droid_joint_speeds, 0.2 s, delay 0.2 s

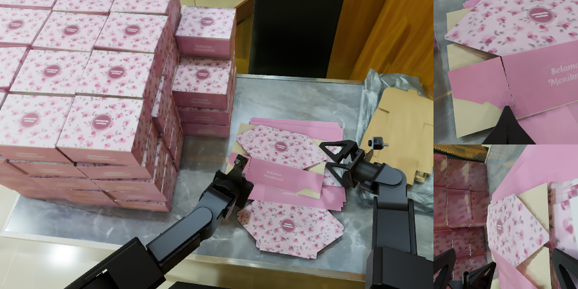R joints -22 12 -8 -49 -74 15 63, 525 -205 70, 53 76 -37, -10 -38 -92, 99. L joints 16 -10 -47 74 21 17 -29, 456 18 25, 70 -30 -65, -40 -91 -1, 0. Camera 132 -3 834, 46 12 -88, 14 -99 -6

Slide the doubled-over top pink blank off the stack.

[0.00, 0.00, 0.00, 0.00, 0.00, 0.00, 0.00, 0.01, 0.00, 0.00, 0.00, -0.03, 0.00, -0.01, 0.03, 1.00]
